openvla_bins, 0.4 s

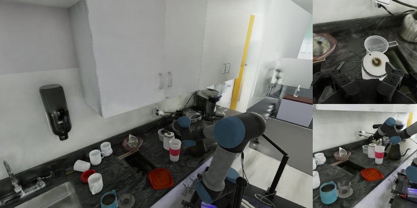R 94 219 1231, -31 37 87, 91 -16 39, 84. Camera 852, 0 -93 -37

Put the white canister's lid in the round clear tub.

135 130 129 128 128 128 254
